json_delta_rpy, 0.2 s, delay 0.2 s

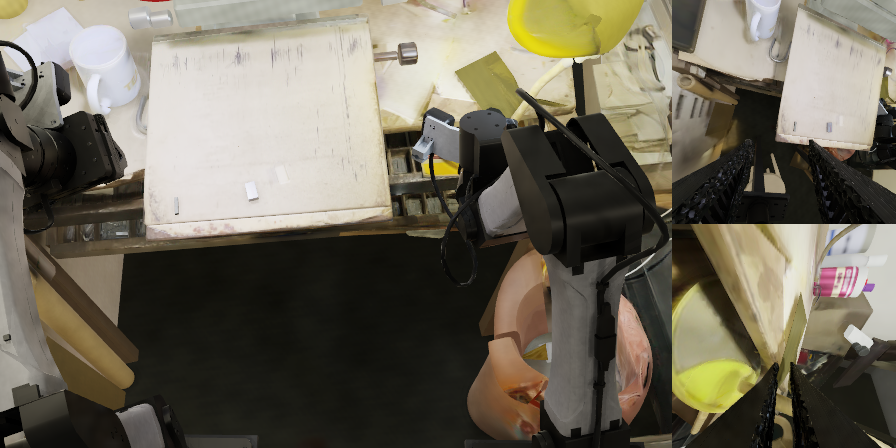R 504 -194 12, 91 -23 -36, 35 -8 93, 15. L 273 288 235, 46 -11 -88, 26 -93 26, 59. Camera -114 7 854, 46 3 -89, 2 -100 -2

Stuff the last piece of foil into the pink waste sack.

{"right": {"position": {"x": 0.3, "y": -0.6, "z": -1.2}, "rotation": {"roll": -0.2, "pitch": 0.3, "yaw": 0.1}, "grip": 0.10}, "left": {"grip": 0.63}}
